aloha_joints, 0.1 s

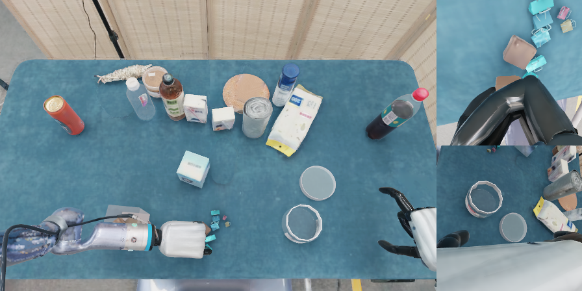R joints 7 -54 2 -104 -92 84 1, 329 -351 227, 33 56 -75, 88 10 46, 102, tips -16 72 136, -21 160 137, -27 79 86, -39 82 70, -56 79 65. L joints -61 -87 8 -72 130 55 -1, 270 58 42, -11 -6 -99, -17 -98 8, 32, tips 9 96 113, 27 126 138, 30 80 88, 41 83 68, 58 79 64. Camera 235 -11 846, 36 2 -93, 4 -100 0
[-1.065, -1.525, 0.138, -1.253, 2.262, 0.968, -0.024, 0.32, 0.009, 0.096, 0.113, 0.027, 0.126, 0.138, 0.030, 0.080, 0.088, 0.041, 0.083, 0.068, 0.058, 0.079, 0.064, 0.121, -0.941, 0.043, -1.813, -1.607, 1.460, 0.016, 1.00, -0.016, 0.072, 0.136, -0.021, 0.160, 0.137, -0.027, 0.079, 0.086, -0.039, 0.082, 0.070, -0.056, 0.079, 0.065]

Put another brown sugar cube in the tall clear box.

[-1.008, -1.363, 0.133, -1.379, 2.224, 1.008, -0.035, 0.00, 0.009, 0.096, 0.113, 0.027, 0.126, 0.138, 0.030, 0.080, 0.088, 0.041, 0.083, 0.068, 0.058, 0.079, 0.064, 0.121, -0.941, 0.043, -1.813, -1.607, 1.460, 0.016, 1.00, -0.016, 0.072, 0.136, -0.021, 0.160, 0.137, -0.027, 0.079, 0.086, -0.039, 0.082, 0.070, -0.056, 0.079, 0.065]
